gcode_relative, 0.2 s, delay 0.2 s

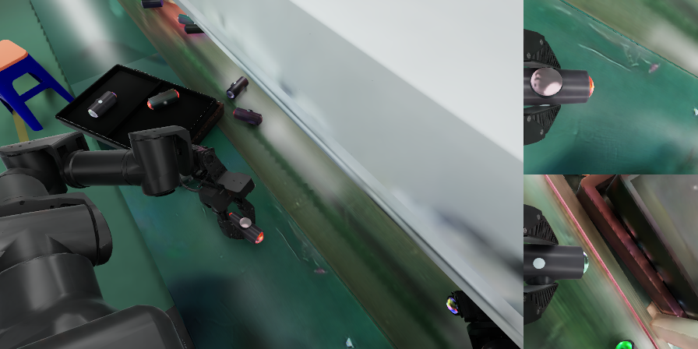R 634 -240 62, 48 -19 -86, -53 -84 -12, 47. L 284 231 74, 15 -45 -88, -94 -34 2, 44. Camera 180 -1 764, 30 43 -85, 82 -57 0

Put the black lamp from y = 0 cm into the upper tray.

T1 G91 G1 X-22.6 Y41.6 Z0.1 A-0.9 B-0.5 C10.7 S9.3
T2 G91 G1 X-6.7 Y54.4 Z11.1 A0.5 B0.6 C7.3 S9.5
